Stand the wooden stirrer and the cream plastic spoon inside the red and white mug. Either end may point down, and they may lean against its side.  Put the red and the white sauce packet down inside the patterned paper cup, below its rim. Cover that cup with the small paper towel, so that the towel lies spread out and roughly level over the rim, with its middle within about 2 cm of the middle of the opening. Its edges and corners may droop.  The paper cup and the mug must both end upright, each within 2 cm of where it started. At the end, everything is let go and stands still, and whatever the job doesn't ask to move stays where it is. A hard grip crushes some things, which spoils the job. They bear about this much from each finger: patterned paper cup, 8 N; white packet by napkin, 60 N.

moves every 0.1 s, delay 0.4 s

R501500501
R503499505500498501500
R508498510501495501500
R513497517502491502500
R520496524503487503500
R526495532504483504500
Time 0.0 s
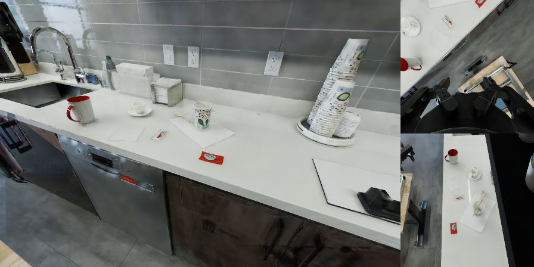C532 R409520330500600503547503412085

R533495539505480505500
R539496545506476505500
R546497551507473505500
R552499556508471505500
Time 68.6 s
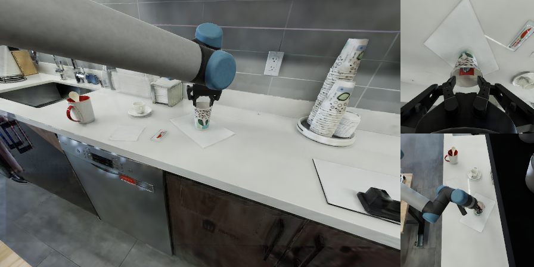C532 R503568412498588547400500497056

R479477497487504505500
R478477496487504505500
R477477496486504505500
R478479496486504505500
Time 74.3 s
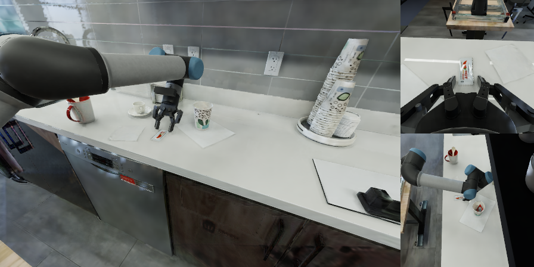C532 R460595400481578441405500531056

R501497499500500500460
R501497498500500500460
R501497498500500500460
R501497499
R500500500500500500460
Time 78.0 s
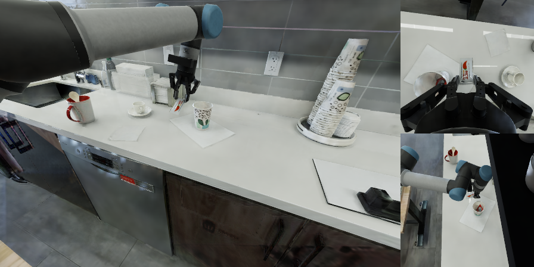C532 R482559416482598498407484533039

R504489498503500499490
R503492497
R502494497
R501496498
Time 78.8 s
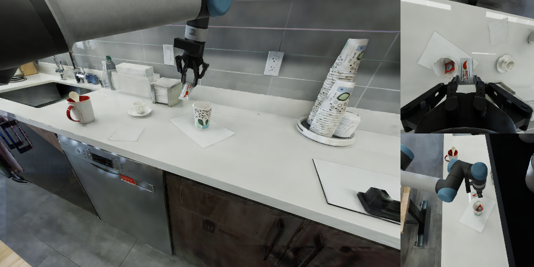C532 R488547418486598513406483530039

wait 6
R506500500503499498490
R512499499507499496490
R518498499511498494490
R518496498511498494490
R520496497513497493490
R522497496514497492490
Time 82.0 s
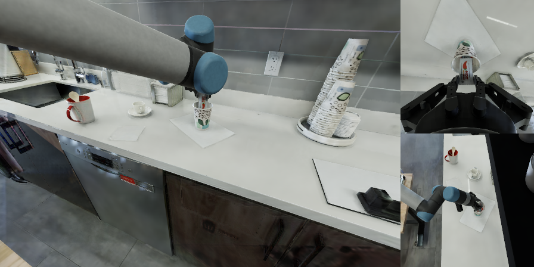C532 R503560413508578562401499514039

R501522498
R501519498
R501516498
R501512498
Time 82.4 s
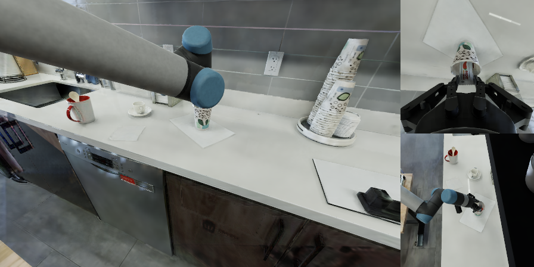C532 R503564412509577564401500514039

R501510498
R501506498500500500514
R501504498
R500497498
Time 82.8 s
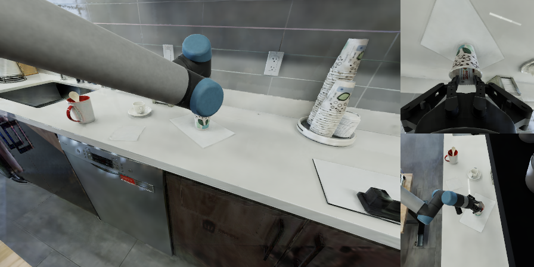C532 R503568412509577564401501513039

R500491498
R499485498
R499485498500500500490
R495482497500500500490
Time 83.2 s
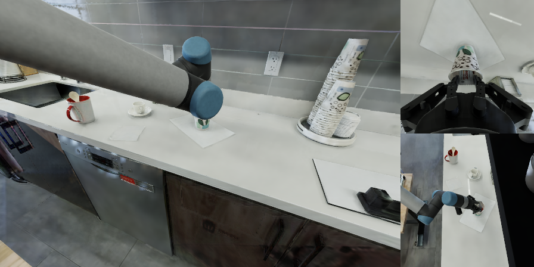C532 R503568412509577564401501513040

R490482497500501500490
R486482496
R483482495
R480482495
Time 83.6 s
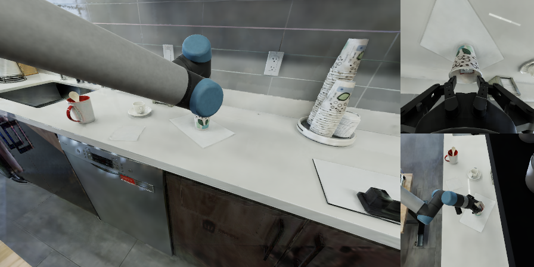C532 R502567412508577563401500513053

R479482495
R478482495
R478483495
R482485496
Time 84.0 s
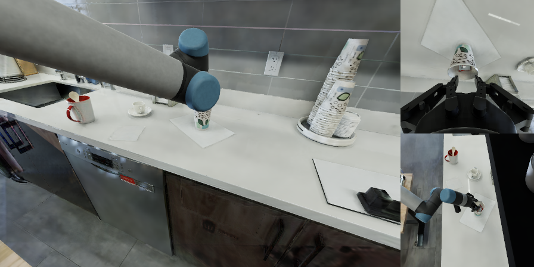C532 R499563411509577563401500514043

R482485496500499500487
R481485496500499500487
R480485496500500500487
R479484495
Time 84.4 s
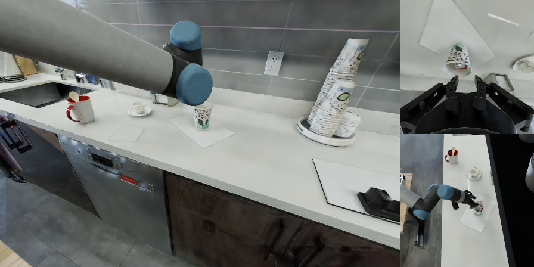C532 R494560410509577563401500514043

R481486496
R486489497
R491492498
R494494499
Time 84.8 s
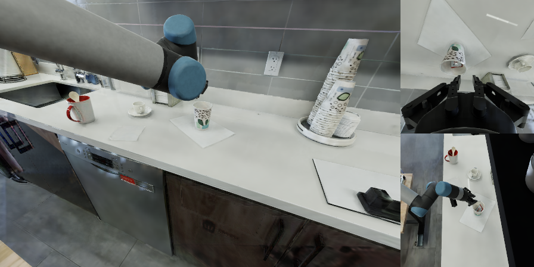C532 R490557409509577563401500514030

R496496499
R497497499
R498498500
hold
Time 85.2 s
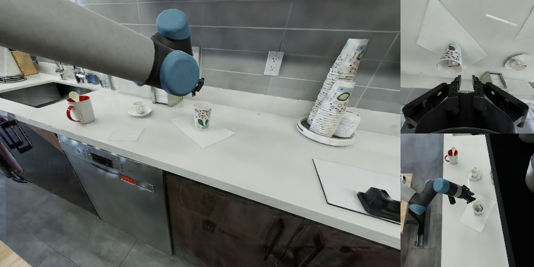C532 R488555409509577563401500514030

hold
hold
R485511500498499500500
R445536497490496502500
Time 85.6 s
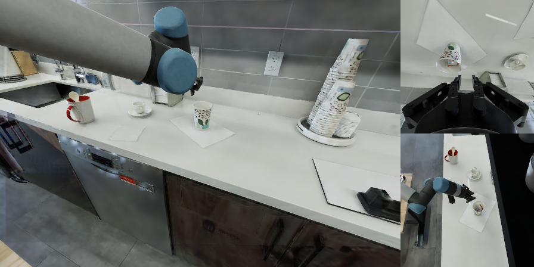C532 R487554408509577563401500514030

R395566488481493503500
R402561488482494503500
R372578474476491502500
R402559477482493501500
R391565465479492500500
R406556464481492499500
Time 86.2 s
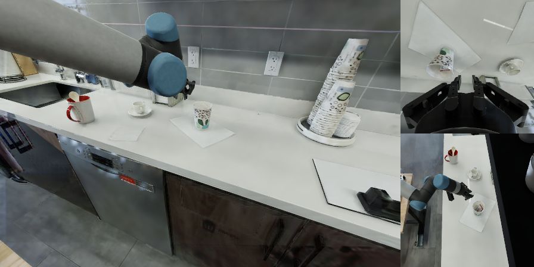C532 R472564408506583556401499511030

R429542470486494499500
R454527479491496499500
R475515488495498500500
R488507494
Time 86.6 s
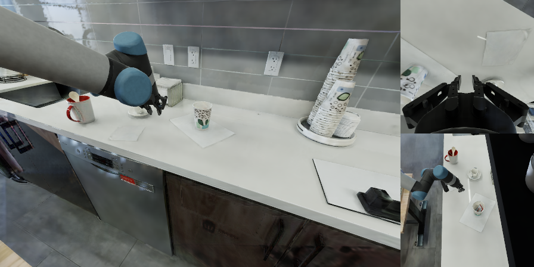C532 R446579402502591542400500505030

R495503497
R498501499
hold
hold
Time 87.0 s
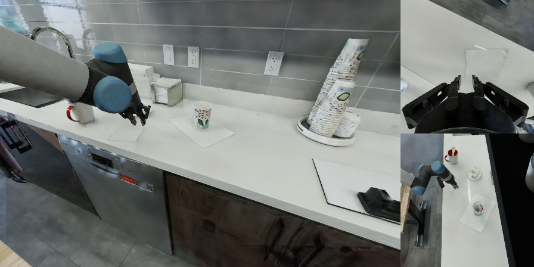C532 R435585397501594535400500501030

hold
hold
R501506500
R501512500
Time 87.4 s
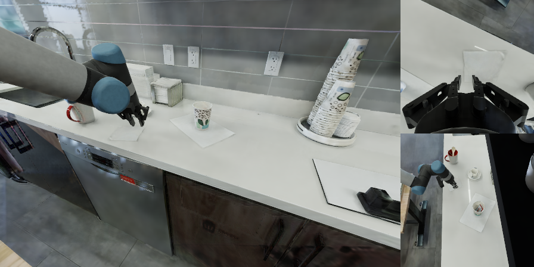C532 R434586396500594534400500501030

R500517500
R500521500
R500522500
R500519500
R500517501
R500515501
R500511501
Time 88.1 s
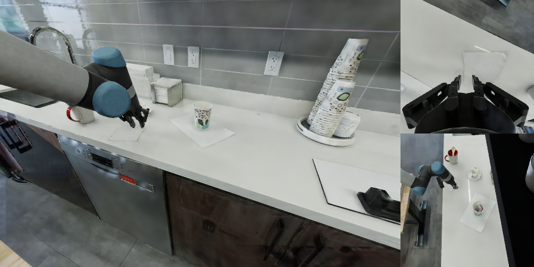C532 R434589396501594534400500501030

R500509500
R500506500
R500505500
R500504500500500500470
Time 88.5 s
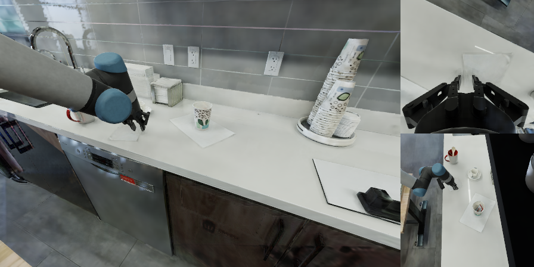C532 R434592396501594535400500501030

R500504499500500500470
R500504499500500500470
R500503499
R500501500499500500484
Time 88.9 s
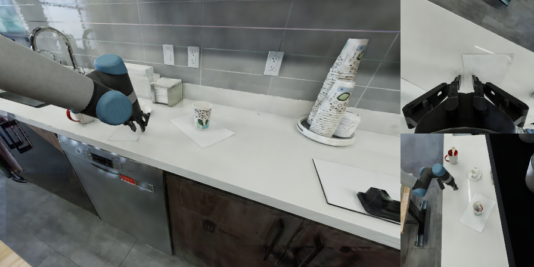C532 R434593396501594535400500501030

R500500500499500500491
R500497500500500500491
R500495500500499500491
R500489500
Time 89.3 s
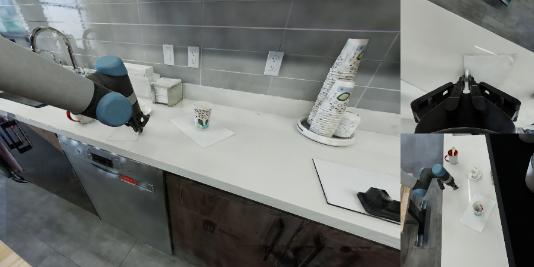C532 R434594396501594534400500501009

R500483500
R500478501
R501473501
R501473501
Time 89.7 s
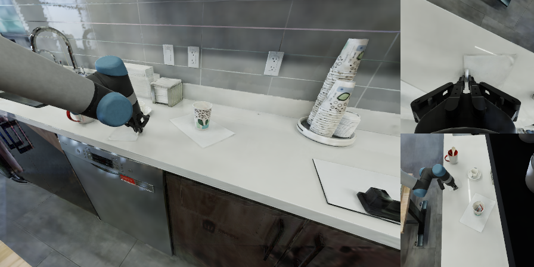C532 R434594396501594534400500501009

R501478501
R501483501
R501488501
R501491501
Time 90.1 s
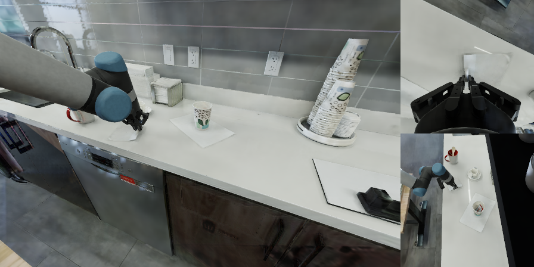C532 R434590396500594533400500500009

R501493501
R501495501
R501498501
hold
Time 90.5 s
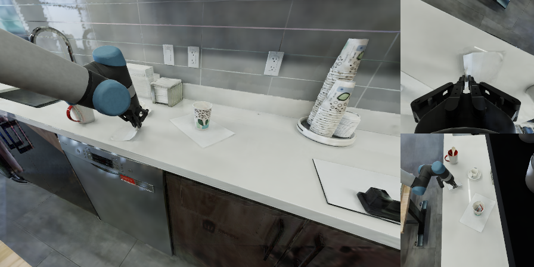C532 R434587396500594534400500500009

hold
hold
hold
hold
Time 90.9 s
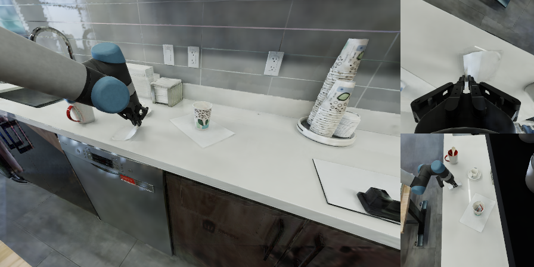C532 R434585396501594534400500500009

hold
R500502499
R500502499
R500502499
R503499502
R515491509
R531478518499501500491
R551463528500502500491
R570447536
R585434539500503500491
R595424539500503500491
R575439529
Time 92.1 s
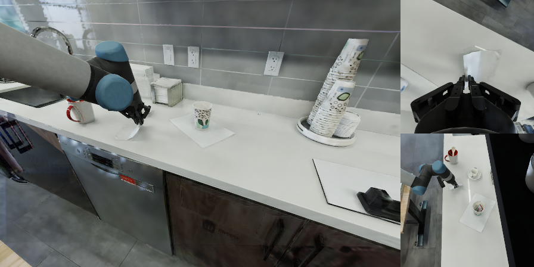C532 R439583399501594534400500501009

R576435524
R575434518500502500491
R576431514500503500491
R572432510
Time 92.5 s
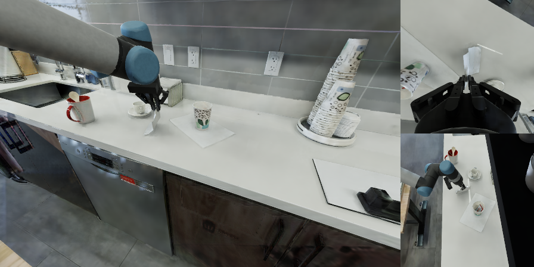C532 R459568408502594534400500503009

R562440505
R546453502
R530469500
R517481500
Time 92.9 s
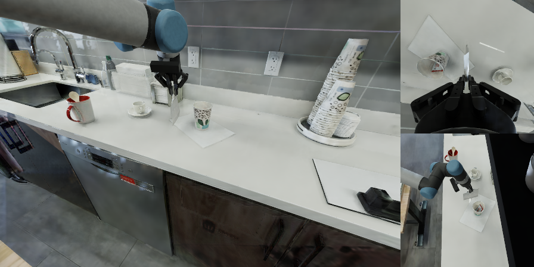C532 R477552413502594534400501505009

R508490500
R503495500
R501497500
hold
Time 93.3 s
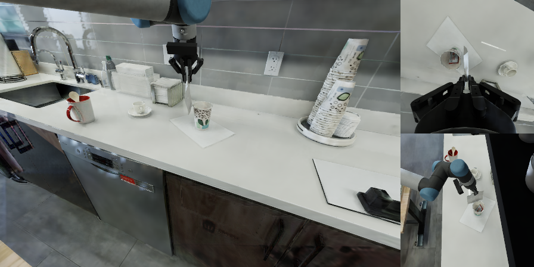C532 R487542413503594534400501506009

hold
hold
hold
hold
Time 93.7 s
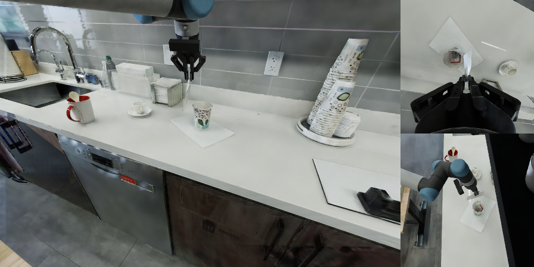C532 R488541413503594534400501506009

hold
R506501500
R512501500
R518501499
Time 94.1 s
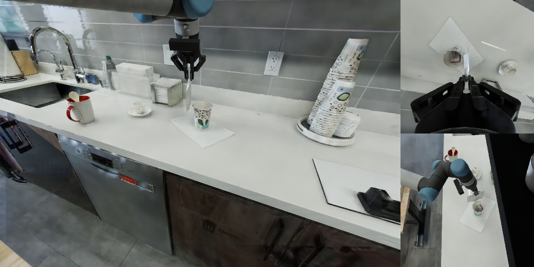C532 R488541413503594534400500506009

R521502499
R523502499
R520502499
R520504499
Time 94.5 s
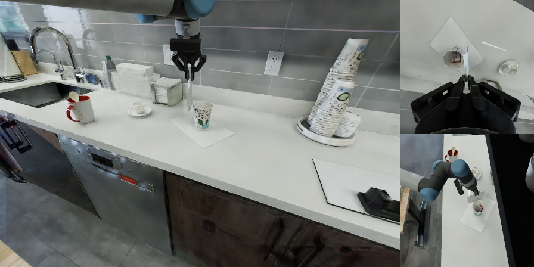C532 R490541413503594534400500506009

R520507498
R521509498
R521511498
R521512499
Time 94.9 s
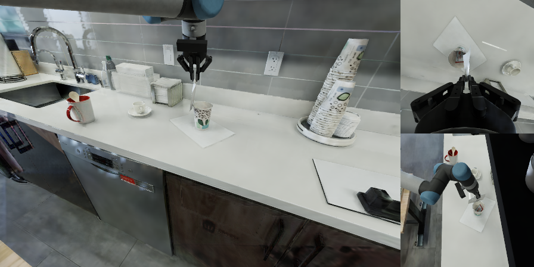C532 R495541413503594534400500506009

R516509499
R516511499
R515512499
R516514499
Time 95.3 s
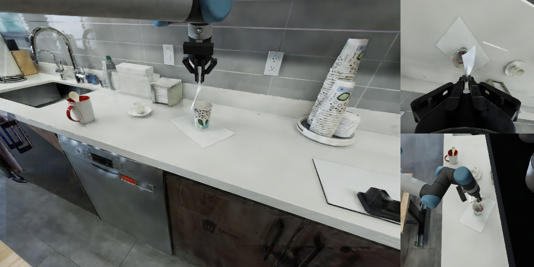C532 R500543412502594534400500506009

R517516499
R517517500
R516516500
R515517500
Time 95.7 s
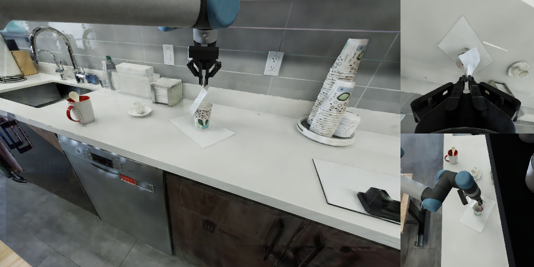C532 R504546412502594534400500506009

R515517500
R515518499
R515519499
R515520499
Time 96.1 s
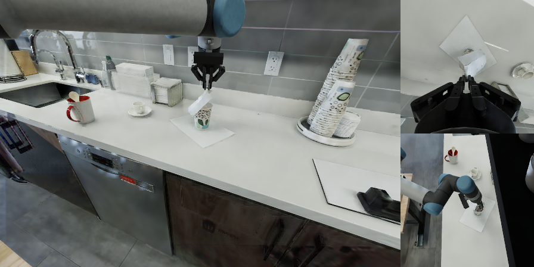C532 R507550412502594534400500506009

R513518499
R512520499
R511521499
R510523499
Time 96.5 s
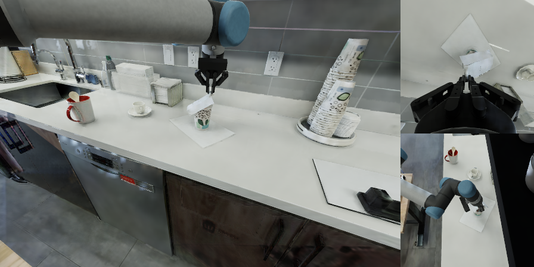C532 R511554412502594534400500506009

R510524499
R510524499
R507519500
R505514500
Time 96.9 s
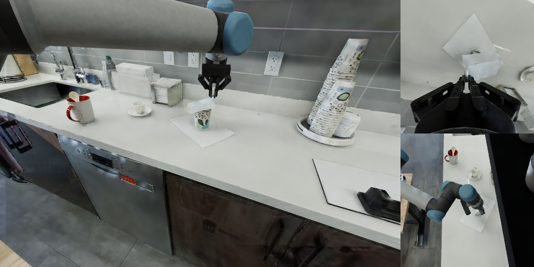C532 R514558411503594534400501506009

R503509500500500500515
R501506500500500500515
R500504499500500500515
R500503499500500500515
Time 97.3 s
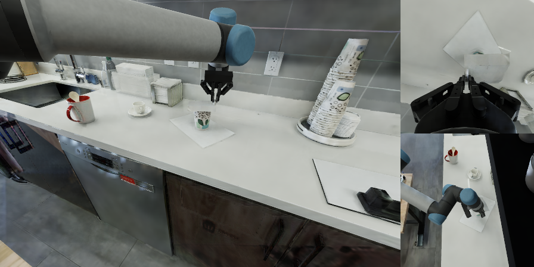C532 R516563411503594534400501506009

R500502499500500500507
hold
hold
hold
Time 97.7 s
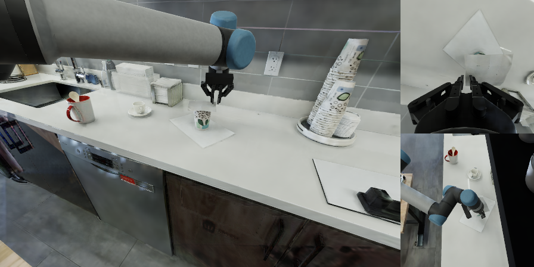C532 R516564411503594534400501506024

hold
R500498501
R500498501
R500498501
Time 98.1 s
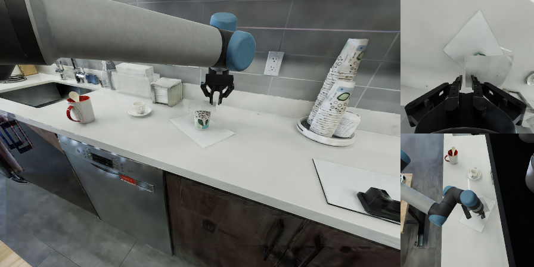C532 R516565411503594534400501506023

R501492500
R503487500
R505482500
R507479500
R508478500
R507482500
R505482498500500501536
R503481496500500501536
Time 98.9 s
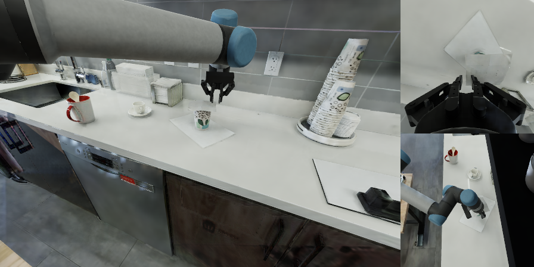C532 R517561411503594534400501506023

R502480495500500501536
R501478494500500500536
R501477494500500500523
R501474494500500500508
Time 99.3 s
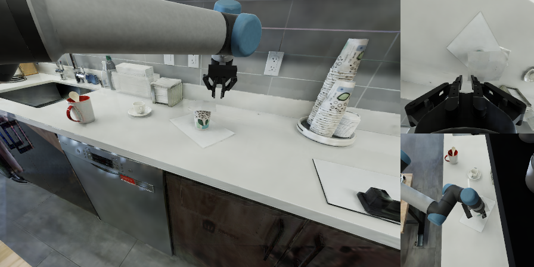C532 R518557411503594534400501506023

R501472493
R500472493
R500478495
R500483496
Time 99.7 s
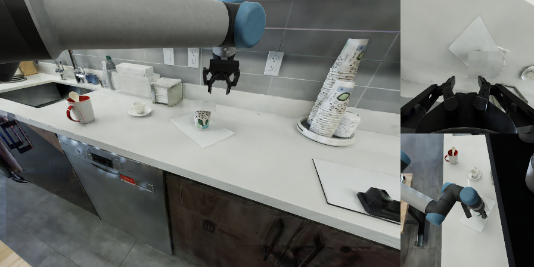C532 R519553410502594534400500506059

R500488498
R500491498
R500493499
R500494499
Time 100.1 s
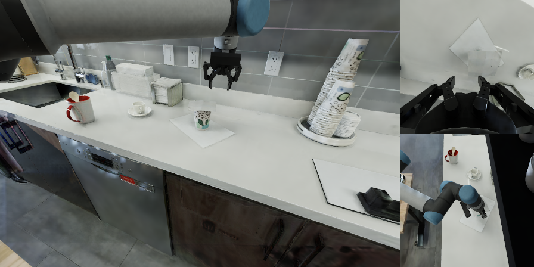C532 R519548408501594534400499506059

R500496500
R500497500
hold
hold
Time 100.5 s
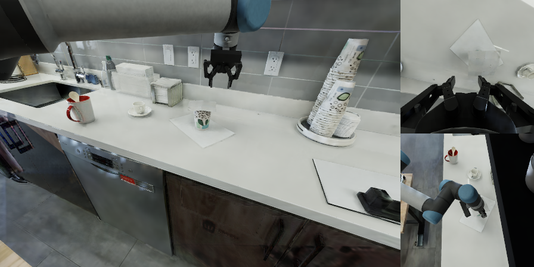C532 R519546408502594534400500506059

hold
hold
hold
hold
